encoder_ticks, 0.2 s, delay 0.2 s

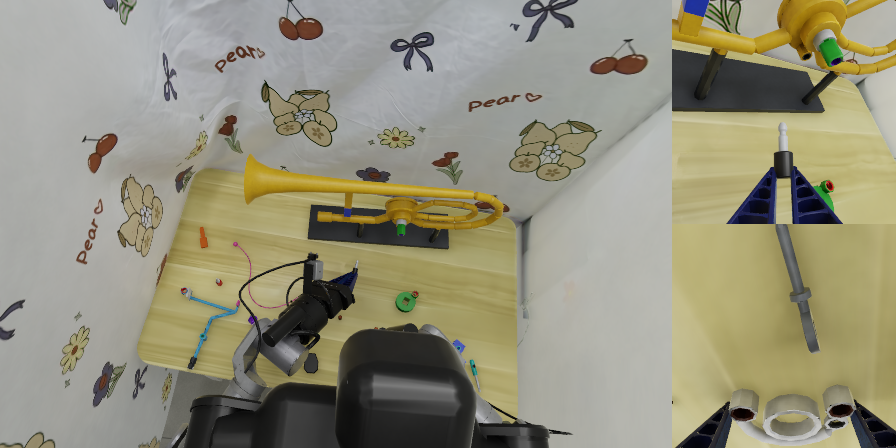R joints -10 -22 40 -117 -24 83 65, 225 -26 13, 8 26 -96, -96 29 0, 72. L joints 3 21 -24 -125 20 38 61, 394 27 172, 76 -53 -38, -28 -79 54, 11. Camera 20 56 1292, 41 2 -91, 7 -100 1
1936,1798,2498,719,1775,2995,2788,72,2084,2282,1772,627,2273,2486,2739,11

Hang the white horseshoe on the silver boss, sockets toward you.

1910,1786,2486,655,1767,3009,2769,32,2084,2282,1772,627,2273,2486,2739,0
